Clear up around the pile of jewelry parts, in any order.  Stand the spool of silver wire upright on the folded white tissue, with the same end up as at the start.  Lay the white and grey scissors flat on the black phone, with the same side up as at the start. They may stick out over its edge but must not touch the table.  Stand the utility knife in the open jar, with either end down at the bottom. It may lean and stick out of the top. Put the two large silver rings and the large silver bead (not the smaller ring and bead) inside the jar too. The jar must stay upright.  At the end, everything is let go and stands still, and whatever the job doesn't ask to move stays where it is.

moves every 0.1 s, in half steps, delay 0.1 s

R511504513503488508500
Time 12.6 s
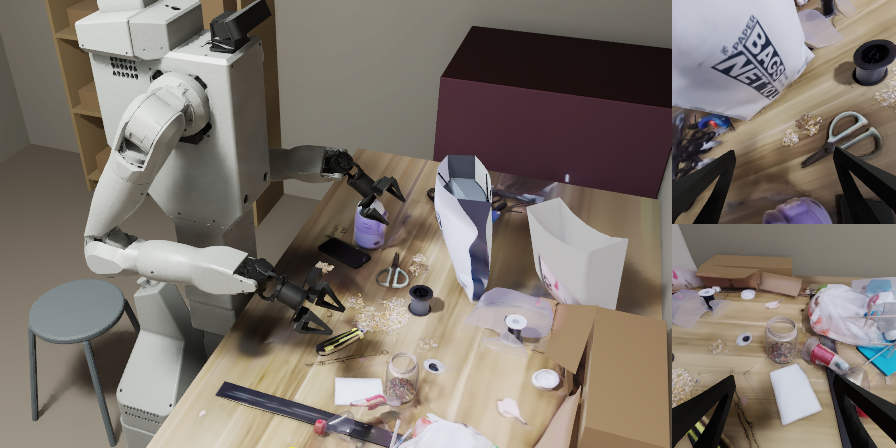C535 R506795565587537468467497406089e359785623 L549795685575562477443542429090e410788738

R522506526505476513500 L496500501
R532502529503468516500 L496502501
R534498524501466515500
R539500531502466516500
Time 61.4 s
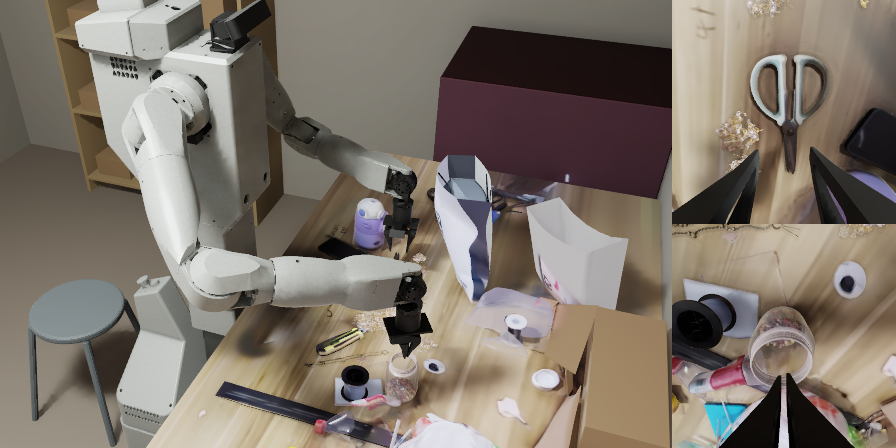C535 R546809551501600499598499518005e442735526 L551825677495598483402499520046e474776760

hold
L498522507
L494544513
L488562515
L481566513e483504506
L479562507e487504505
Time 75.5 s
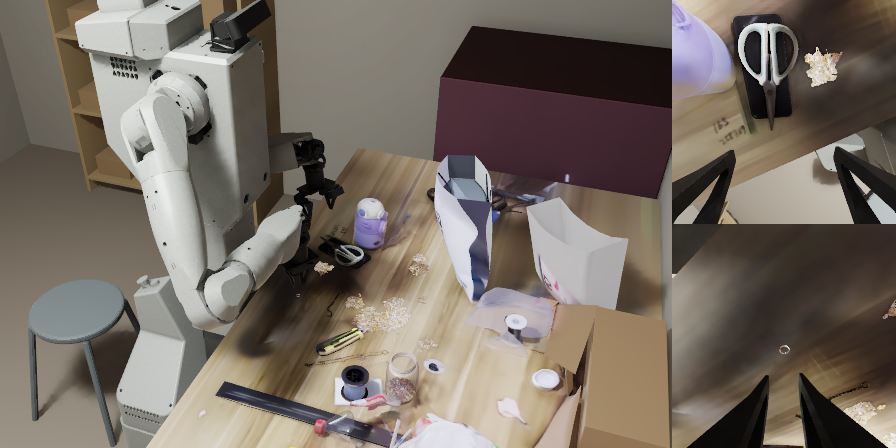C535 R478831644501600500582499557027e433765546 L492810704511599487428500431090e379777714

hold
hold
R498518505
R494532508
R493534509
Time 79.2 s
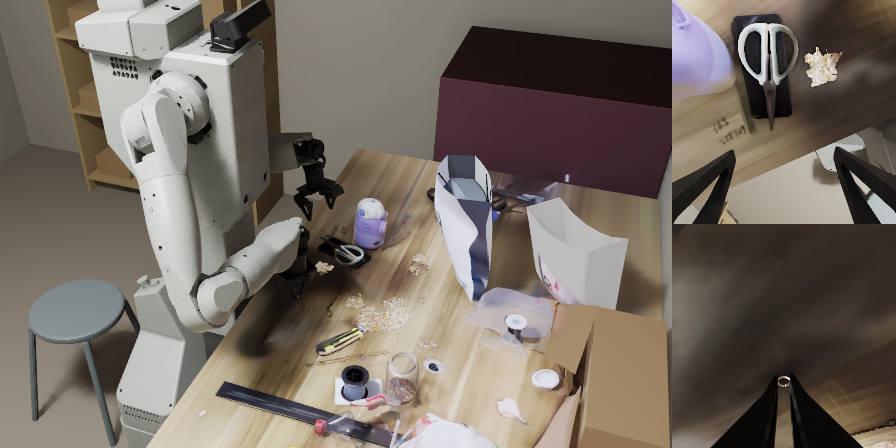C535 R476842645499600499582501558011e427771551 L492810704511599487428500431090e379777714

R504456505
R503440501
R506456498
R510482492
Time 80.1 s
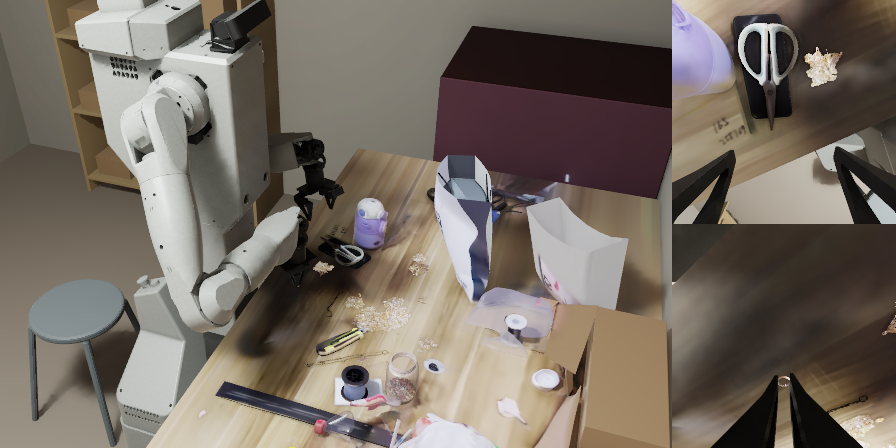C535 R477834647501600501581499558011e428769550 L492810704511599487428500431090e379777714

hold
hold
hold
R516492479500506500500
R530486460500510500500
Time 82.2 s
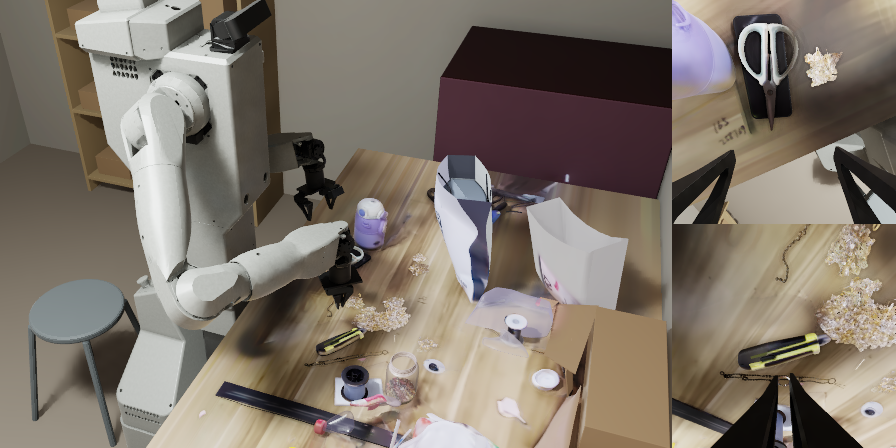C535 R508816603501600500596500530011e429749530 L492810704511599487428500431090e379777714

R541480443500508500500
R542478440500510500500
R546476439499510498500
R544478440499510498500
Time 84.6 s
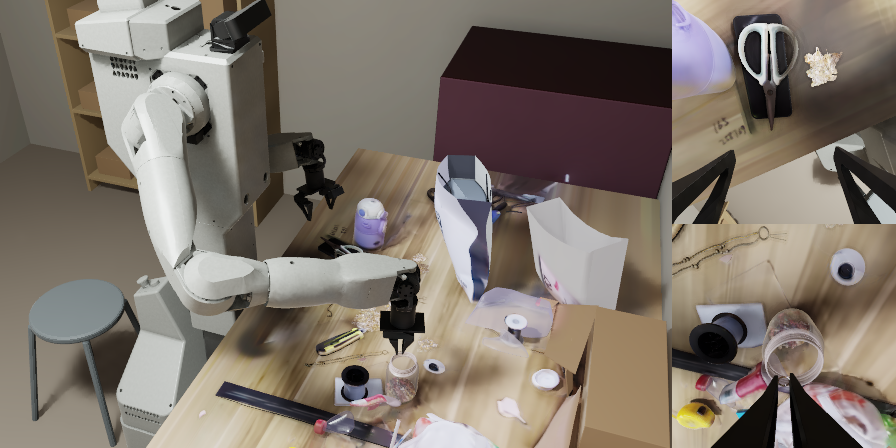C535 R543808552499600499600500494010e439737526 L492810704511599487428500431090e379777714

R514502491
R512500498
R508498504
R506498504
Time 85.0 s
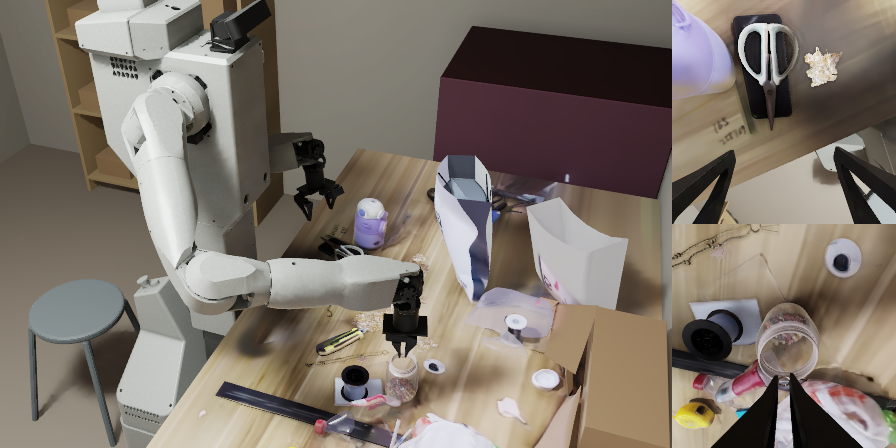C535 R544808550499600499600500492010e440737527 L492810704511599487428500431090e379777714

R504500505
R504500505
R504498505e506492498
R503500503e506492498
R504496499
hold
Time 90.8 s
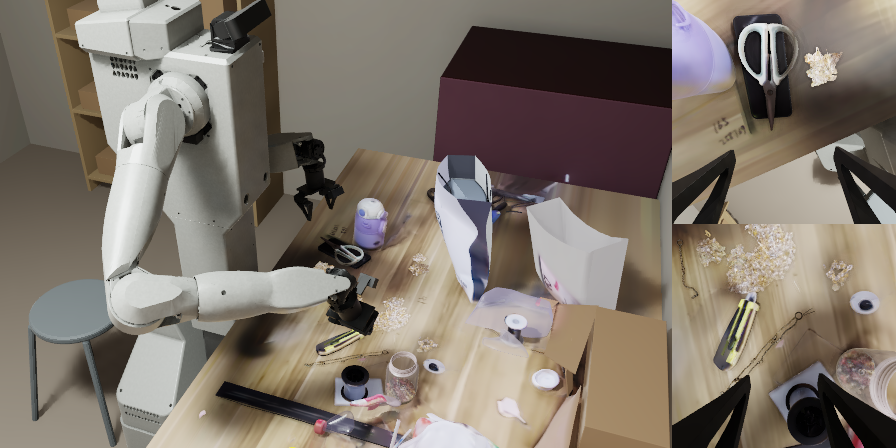C535 R518810575526590536583498444061e401747524 L492810704511599487428500431090e379777714

R407564561526540482500e363528534
R422554549522532486500e387520528
R423558547522534484500e388520531
R427558545520532484500e393518534
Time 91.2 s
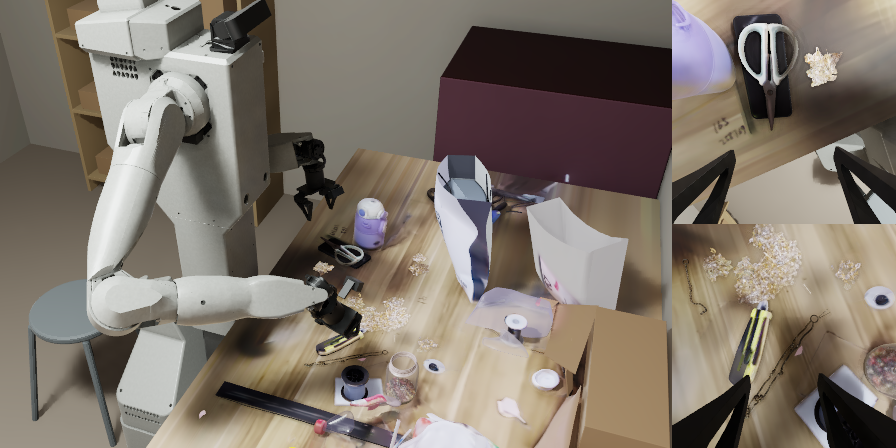C535 R511815581537584540575498434061e390750527 L492810704511599487428500431090e379777714

R431558539519530487500e404518534
R445546530514522491500e425512529
R454542527512520492500e437512527
R463534522508516493500e451510524
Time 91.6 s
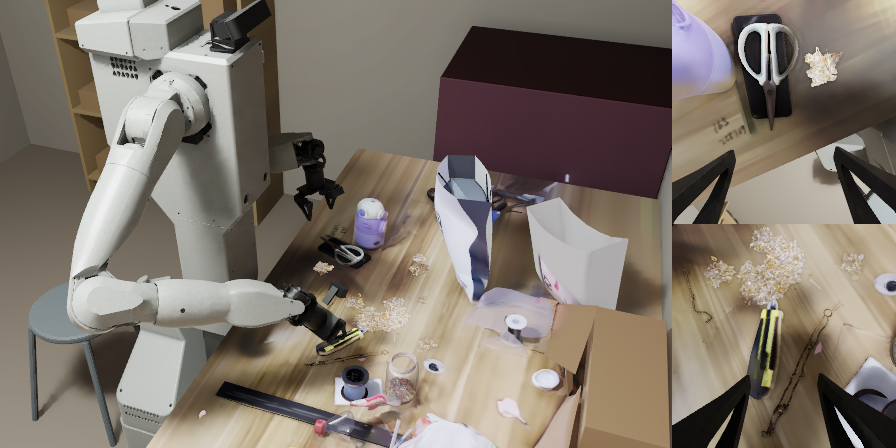C535 R504822585548578540566498425061e378752531 L492810704511599487428500431090e379777714

R473526520507510495500
R486516514505506496500
R498506505502508495500
R495508504502508495500
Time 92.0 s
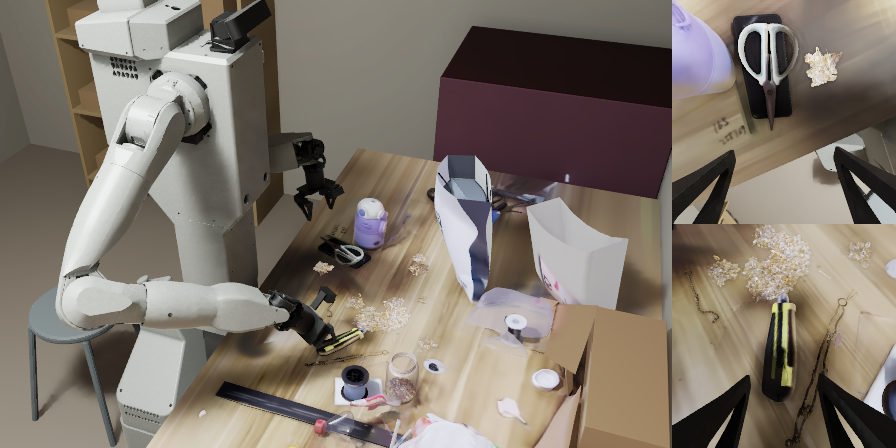C535 R499827588554574540560499420061e371754534 L492810704511599487428500431090e379777714

R490510508505506496500
R487514511506506498500
R493508505
hold
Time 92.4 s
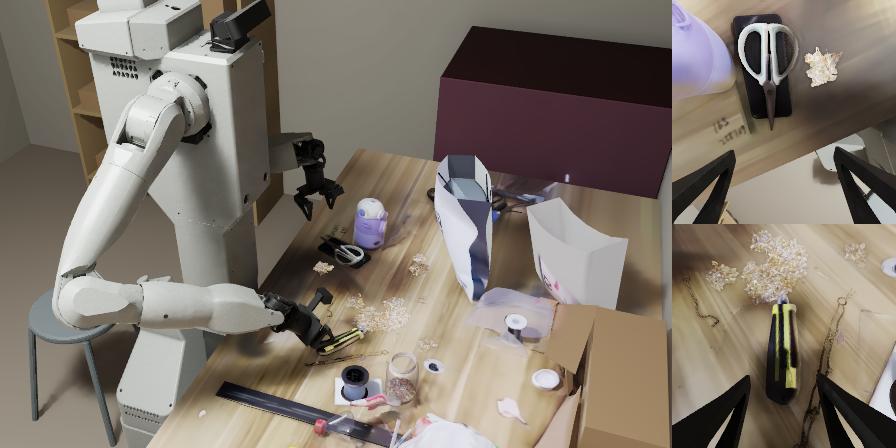C535 R498829590557572540557500418061e369755536 L492810704511599487428500431090e379777714

R503498497
R505496496
R504496499
R504498499
R503498497
hold
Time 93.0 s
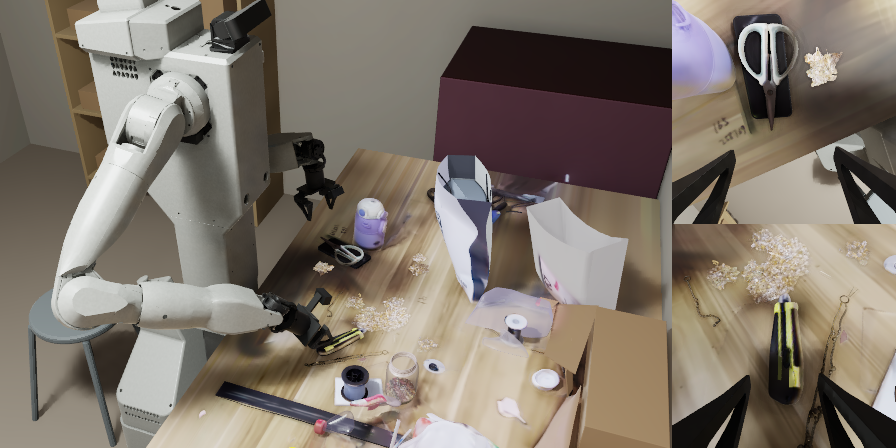C535 R497829590557572540557500418061e368755536 L492810704511599487428500431090e379777714

hold
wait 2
R508516506
R517534511
R519542512
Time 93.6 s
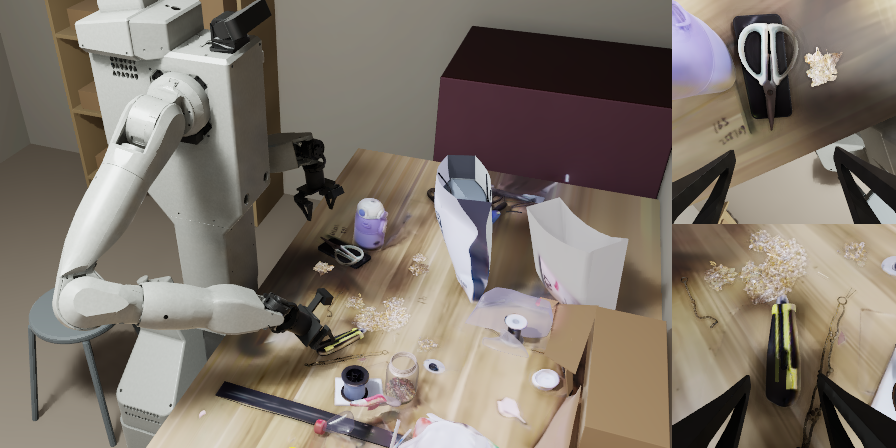C535 R499830590558572539556500417061e369756537 L492810704511599487428500431090e379777714

R516542515
R510536509
R506530504
R501524502
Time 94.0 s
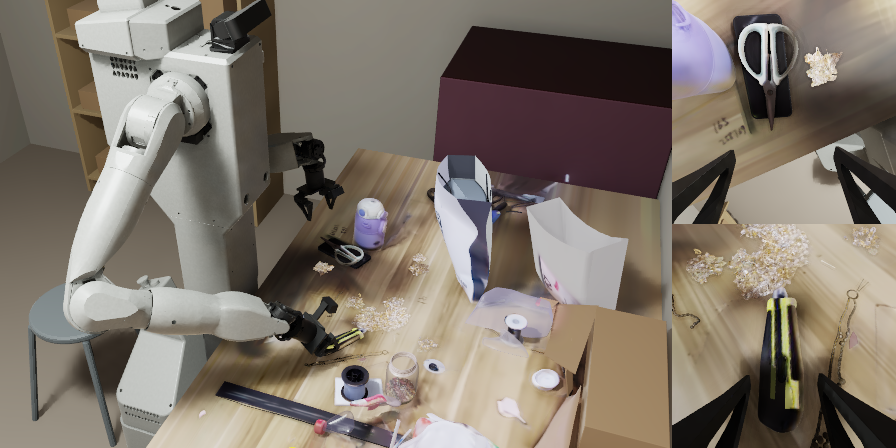C535 R501838591558571539556500417061e372761541 L492810704511599487428500431090e379777714

R498520501
R499512503
R499504504
R499500504500498500467
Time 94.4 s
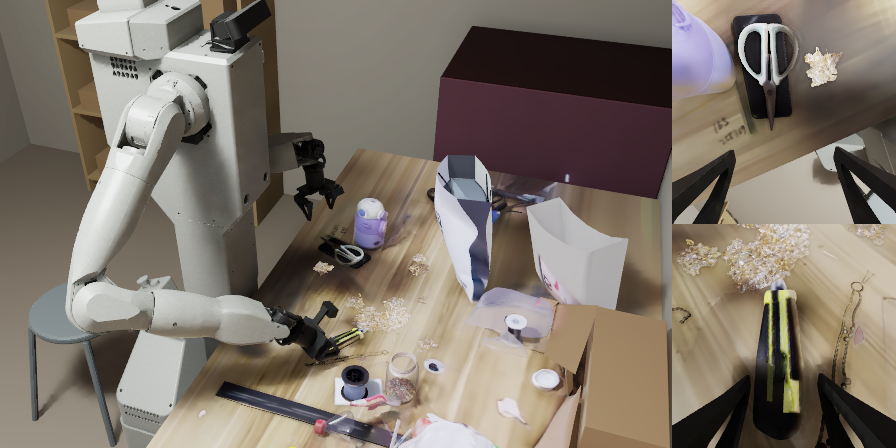C535 R501841591558572539556500417061e372762542 L492810704511599487428500431090e379777714

R499500504500498500467
R499502504500500500479
R499502503500500500485
R499502503500500500485
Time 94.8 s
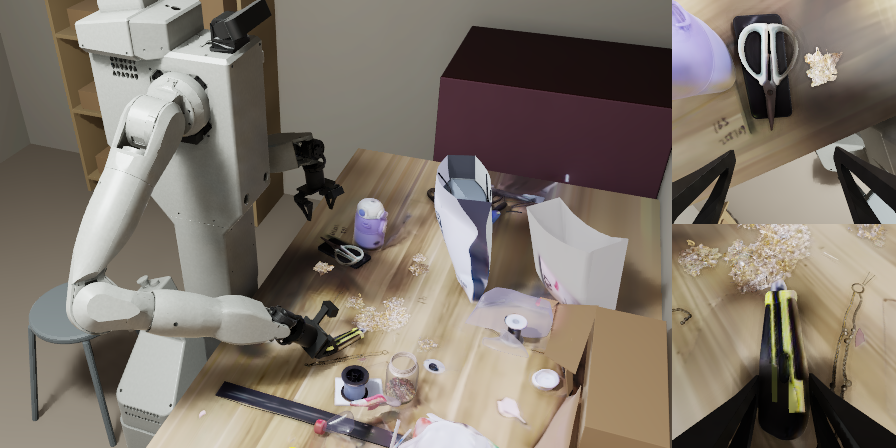C535 R502841592558571539556500417044e373763542 L492810704511599487428500431090e379777714

R498500501500500500485
R498484501
R500466500
R498444501
R501430496
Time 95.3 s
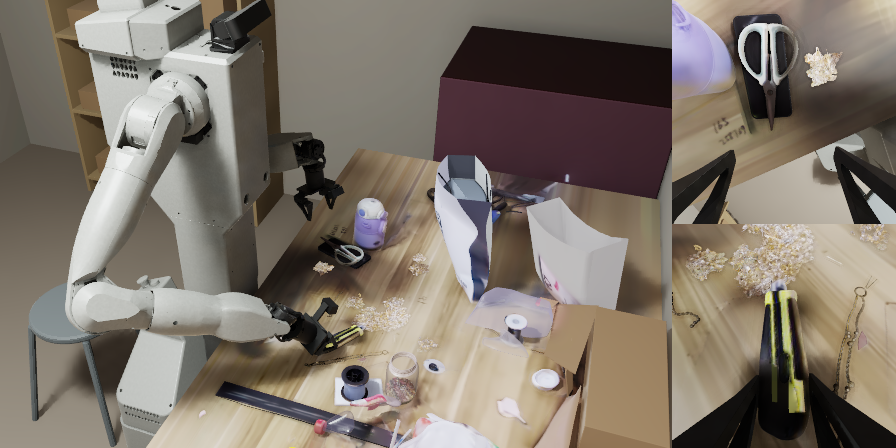C535 R501838593557572540556501417044e372762541 L492810704511599487428500431090e379777714

R500454494
R501482496
hold
hold
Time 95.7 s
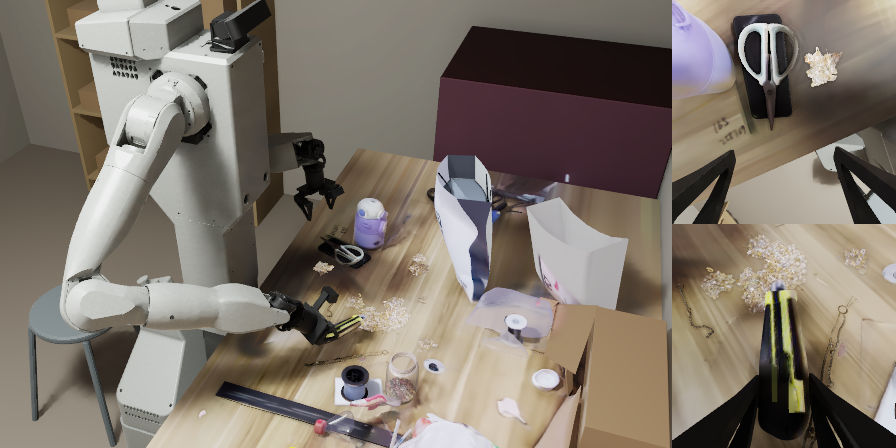C535 R502829592558571539556499417044e372759538 L492810704511599487428500431090e379777714

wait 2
R507490491494490506490
R514480485488478513490
R529466475484472514490
R543456461481472511490
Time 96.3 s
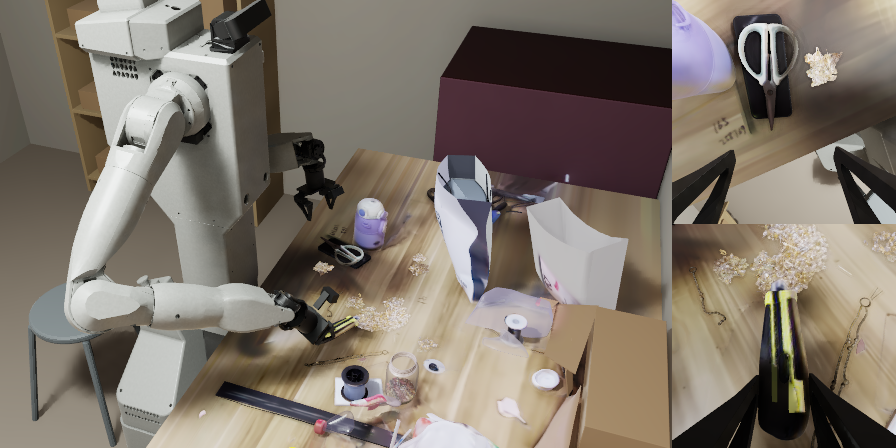C535 R500830593547577542564503424044e376758536 L492810704511599487428500431090e379777714

R544452463479470512490
R539452467478468514490
R542448462476466515490e590466461
R546444456474464516490e597460461
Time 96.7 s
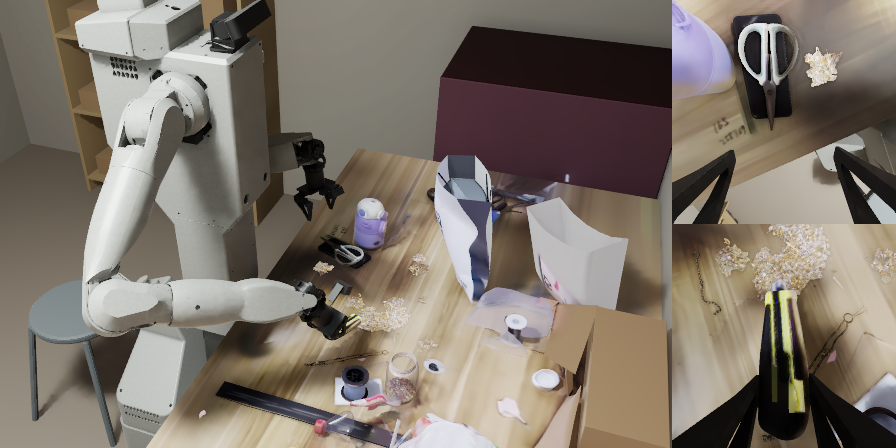C535 R505824589533585541577501436044e388754530 L492810704511599487428500431090e379777714

R552436450471460515490e603456461
R555430446467458514490e608450464
R558424443465456515490e612446464
R559420441460454514490e618442468
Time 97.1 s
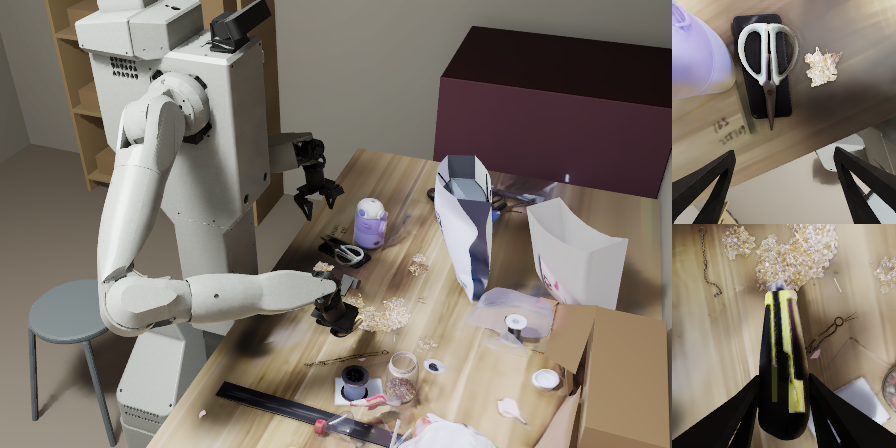C535 R510818584521591536587500450044e399750526 L492810704511599487428500431090e379777714

R563414439458450513490e620440472
R566410436455448512490e620438474
R571406436455446510490e620436478
R573402436452446509490e617434484
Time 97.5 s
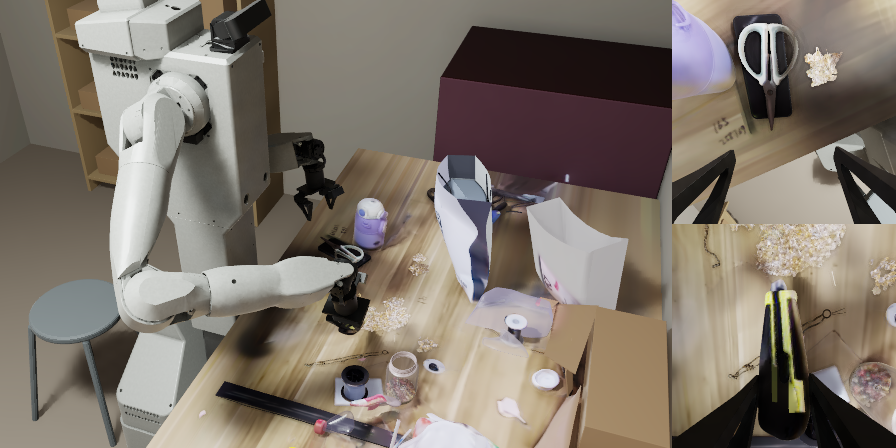C535 R514812579510596526594499467044e410744522 L492810704511599487428500431090e379777714

R573402431451444507490e612432486
R573400431450444503490e606430488
R574402433449446501490e598430488
R573406436451446499490e588430490
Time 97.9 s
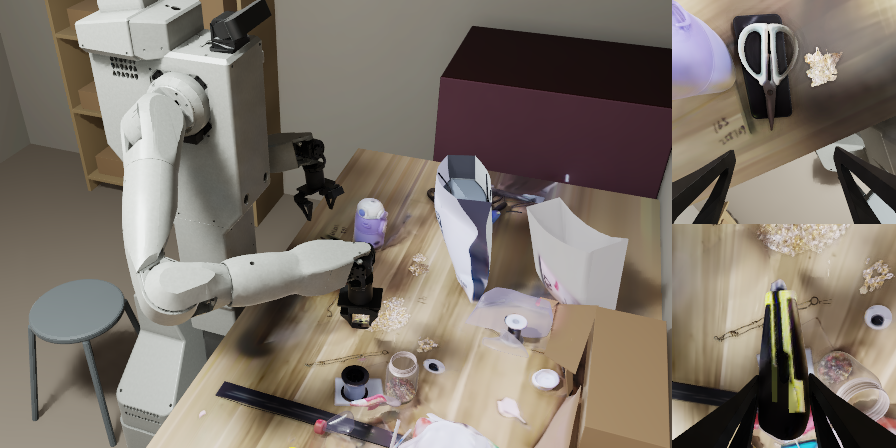C535 R521803572503599510599498489044e422738521 L492810704511599487428500431090e379777714

R570410439454448495490e577432490
R567416444456450495490e565436492
R560424449461454491490e550442491
R555432457466460489490e535450492
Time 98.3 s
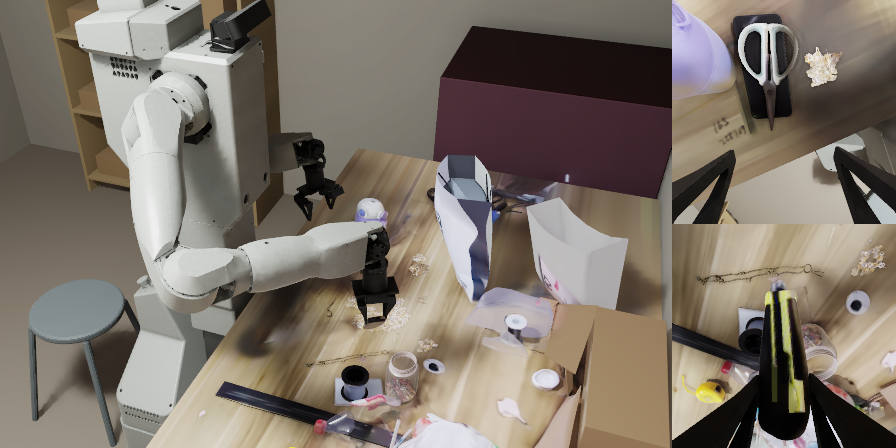C535 R530793564505599488598498518044e432729519 L492810704511599487428500431090e379777714

R545446467473468489490
R537460472475470490490
R531470478477468489490
R527476480481470488490
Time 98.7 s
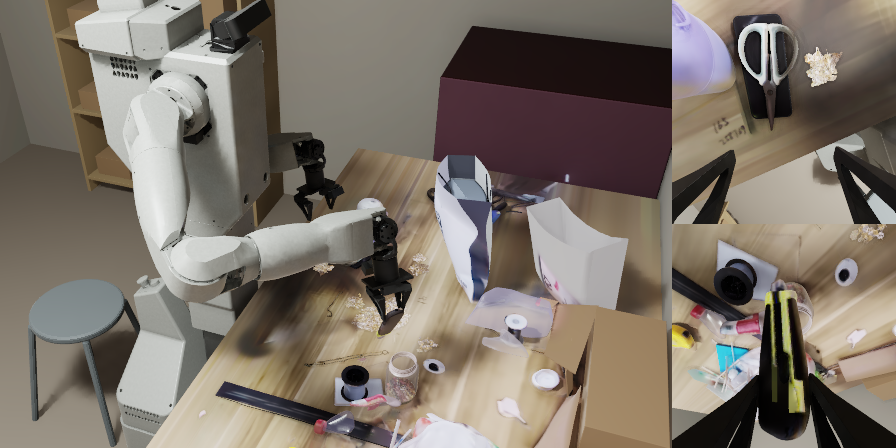C535 R538783557517594470591497542044e436722518 L492810704511599487428500431090e379777714

R526478478481472488490
R525480474481476488490
R518484479488482490490
R514488486490482489490e488482490
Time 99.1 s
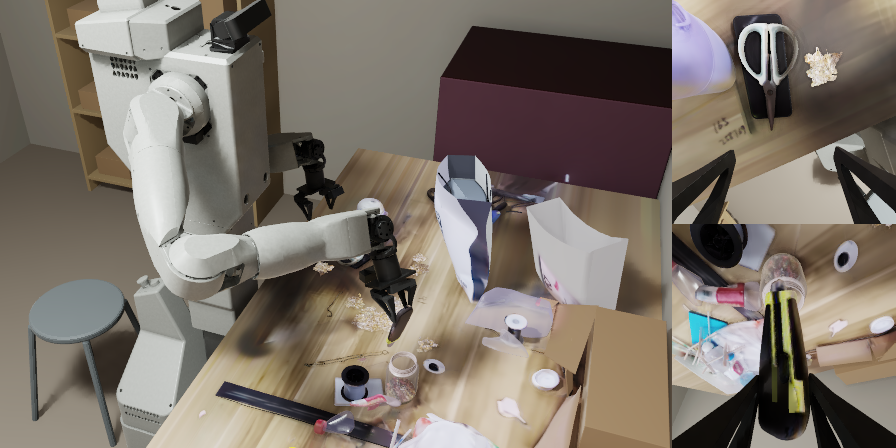C535 R543781554530588464581497559044e435720517 L492810704511599487428500431090e379777714

R512492485487480488490e483484489
R511490483488482490490
R512488485490484489490
R514490486490484489490
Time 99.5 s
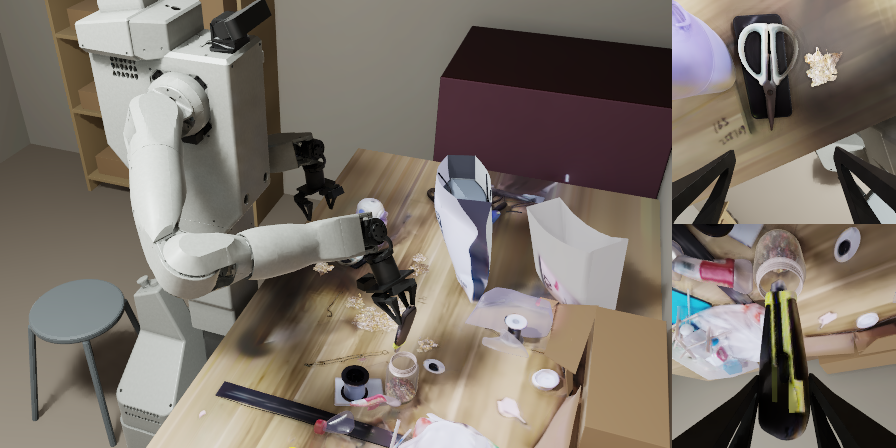C535 R546780552541583462572496569044e433718515 L492810704511599487428500431090e379777714

R512494487490482489490
R507496489491486493490
R501496491495494498490
R501496496
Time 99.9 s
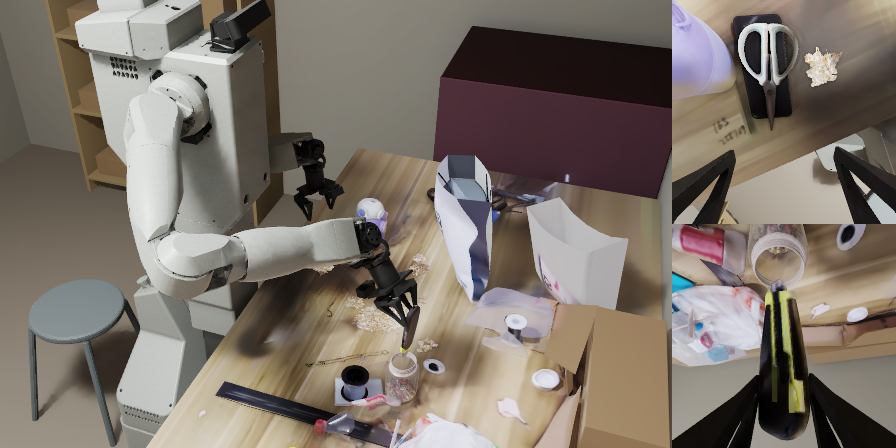C535 R548780550550578462564496577044e430717514 L492810704511599487428500431090e379777714

R504494499
R504494499
R504494499
R502494499
R502496499
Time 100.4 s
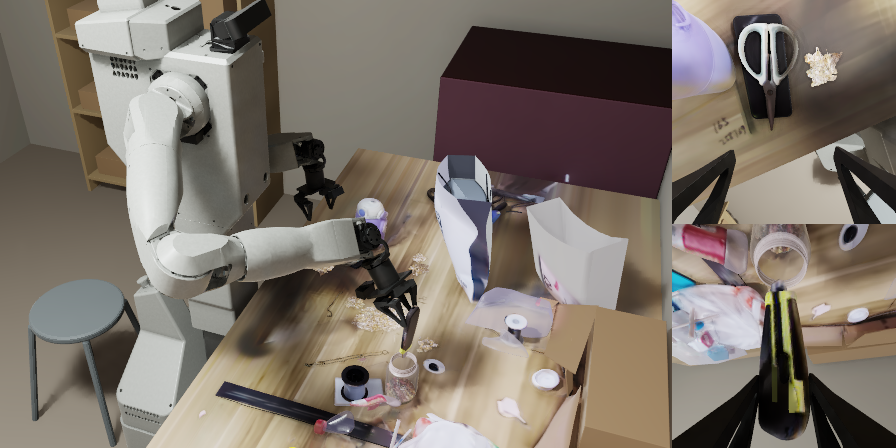C535 R548780550550578462564497577044e430717514 L492810704511599487428500431090e379777714

hold
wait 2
R499522503
R499544503
R495564504
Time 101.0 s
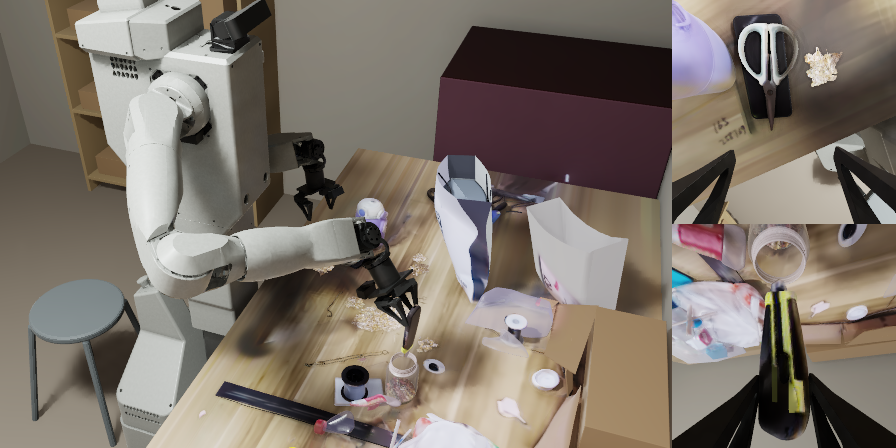C535 R549779550552577462563496577044e430718514 L492810704511599487428500431090e379777714

R489578506
R489576510
R493568509e497542514
R496544506e496534512
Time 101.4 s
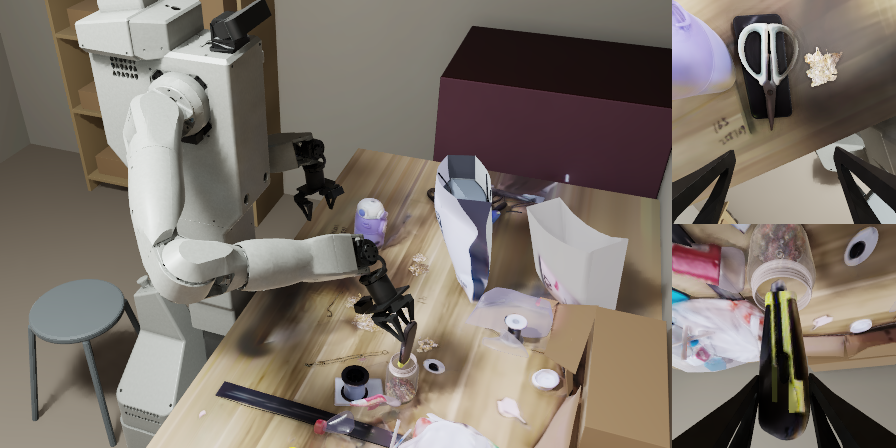C535 R547792550551577462563496577044e430722516 L492810704511599487428500431090e379777714

R492542507
R489546506
R495540504
R497534503
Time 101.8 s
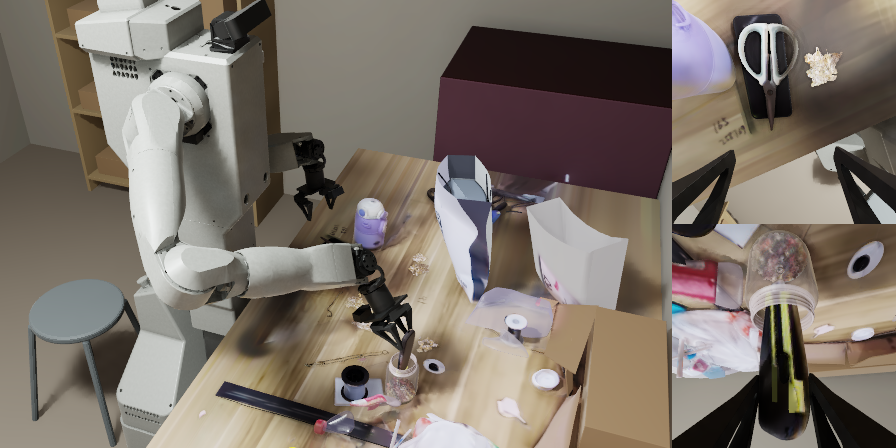C535 R546799551551577462563496577044e430727517 L492810704511599487428500431090e379777714

R498528505
R497524503
R497516503
R497516503
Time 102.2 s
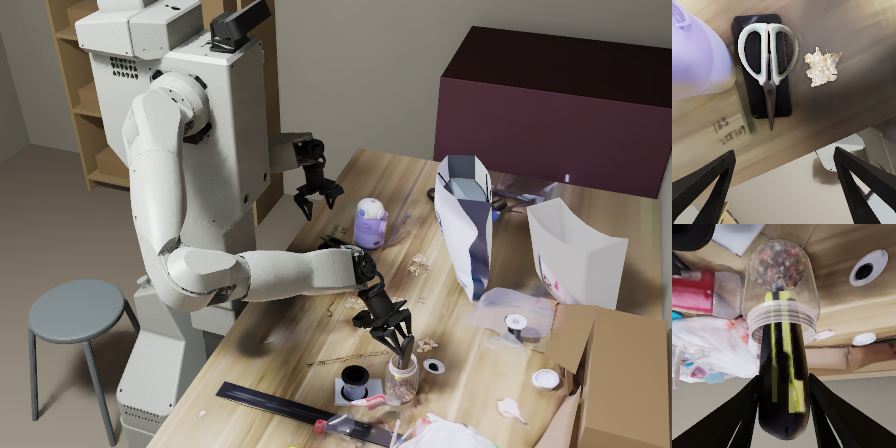C535 R546803551551577462563496577044e430729518 L492810704511599487428500431090e379777714

R497518503e496518506
R497522503e496520508
R491526505
R491522505
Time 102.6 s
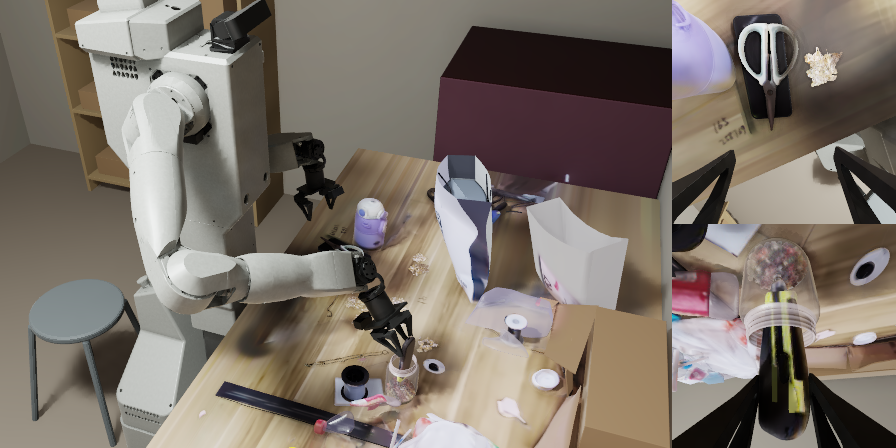C535 R547805551551577462564496577044e429730519 L492810704511599487428500431090e379777714

R497510503
R501504502
R501504502
R501504502
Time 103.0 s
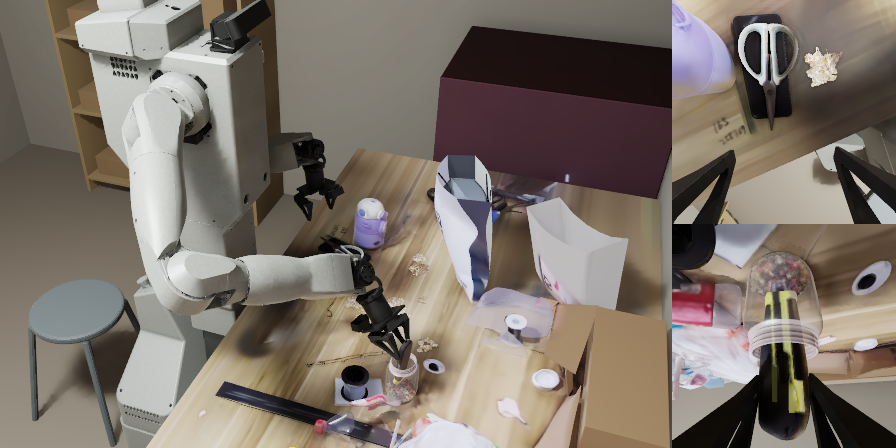C535 R545807552550578462563496577044e429731519 L492810704511599487428500431090e379777714

R499504503
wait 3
R500500500500502500540
R500500500502500499540
R500500500500500500533
R499500498500500500513
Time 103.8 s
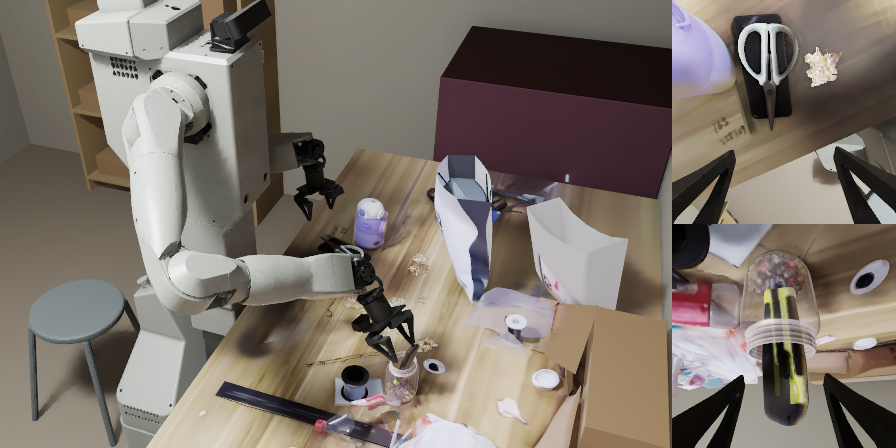C535 R546807552551577462563496577077e430731520 L492810704511599487428500431090e379777714

hold
hold
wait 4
R488482508
R476464517
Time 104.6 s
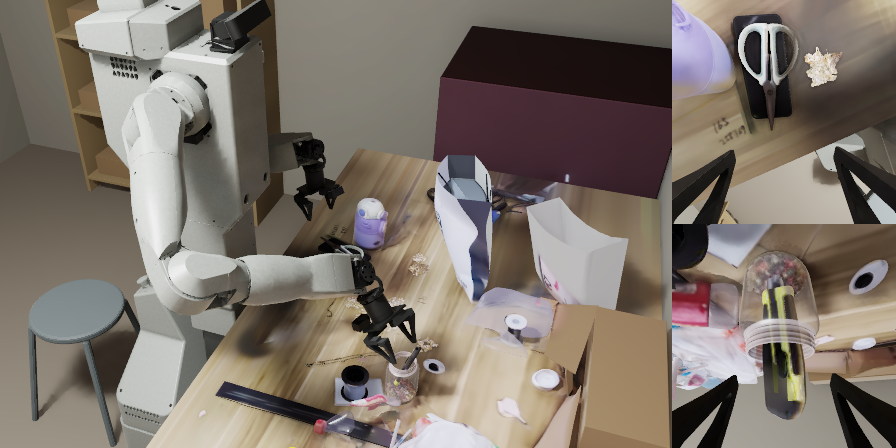C535 R546807552551577462563496577084e429731519 L492810704511599487428500431090e379777714

R468452524
R469446522
R468434522
R466422523
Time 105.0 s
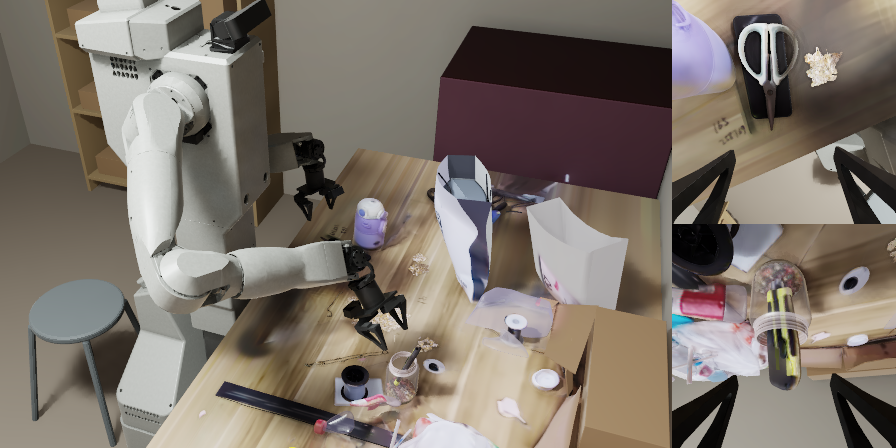C535 R540799557550578462563496577084e426728517 L492810704511599487428500431090e379777714

R468408522500500500506
R471400521499500498506
R486434509e487488492
R495476504e491502499
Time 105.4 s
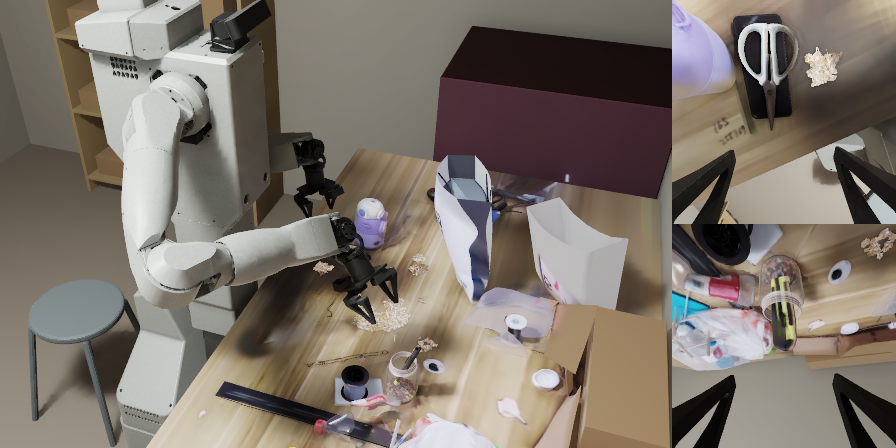C535 R534781562551577462564495577089e423723514 L492810704511599487428500431090e379777714

R493510498
R487518500
R496506499
hold
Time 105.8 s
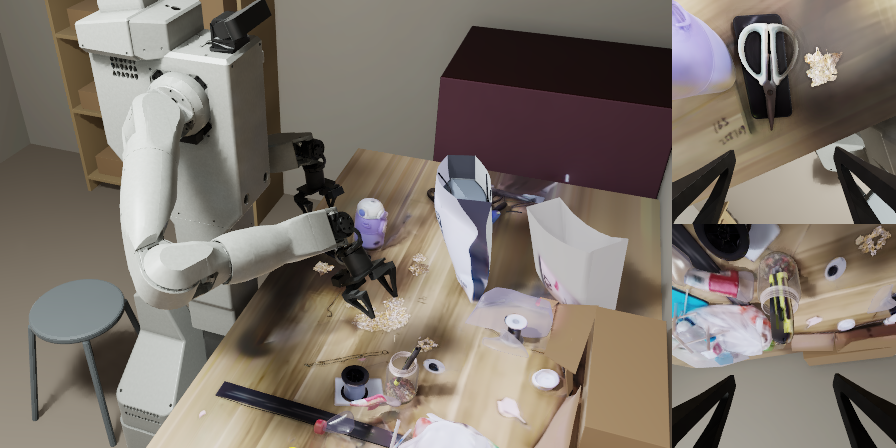C535 R534780562551577463563495577089e422723514 L492810704511599487428500431090e379777714

hold
hold
hold
hold
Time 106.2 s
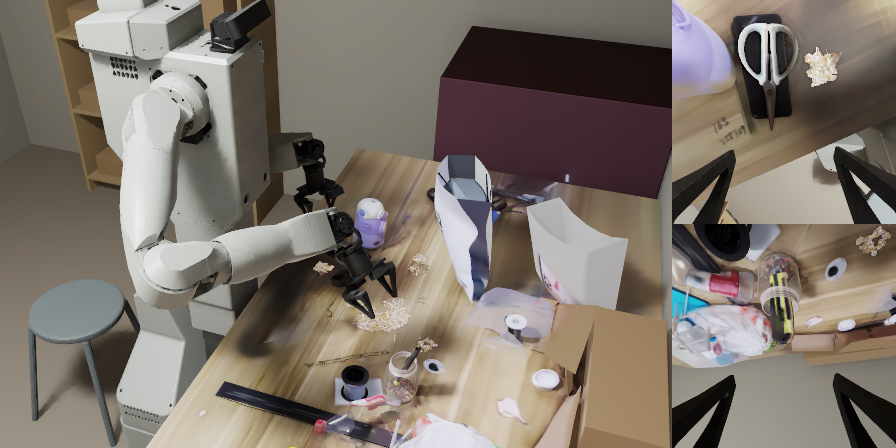C535 R533780562551577463563495577089e422724514 L492810704511599487428500431090e379777714

hold
hold
hold
hold
